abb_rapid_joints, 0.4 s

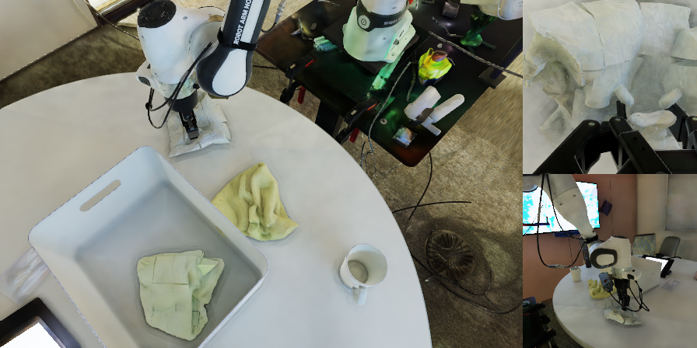R joints 0 33 -11 -123 16 156 -3, 547 -124 44, 1 -1 -100, 36 93 0, 43. Camera 745 374 773, -30 -34 -89, -75 67 0
MoveAbsJ [-0.4,32.6,-10.8,-123.4,15.7,156.4,-3.1], vmax, fine, tool0;
g_MoveTo 42.8;

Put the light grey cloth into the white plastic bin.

MoveAbsJ [0.8,26.2,-13.1,-127.7,13.6,153.8,-2.9], vmax, fine, tool0;
g_MoveTo 3.5;
